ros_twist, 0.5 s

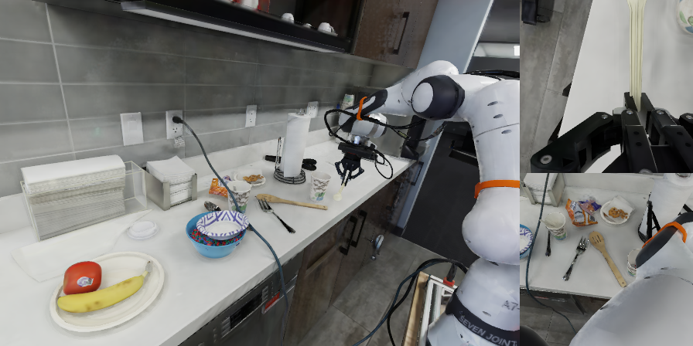R 477 -458 69, -2 21 -98, 99 16 1, 9. Camera 184 639 532, 52 -76 -40, -79 -60 11

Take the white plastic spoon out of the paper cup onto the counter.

twist: {linear: {x: -0.002, y: -0.001, z: -0.056}, angular: {x: 0.03, y: 0.01, z: -0.02}}
gripper: {position: 0.003}
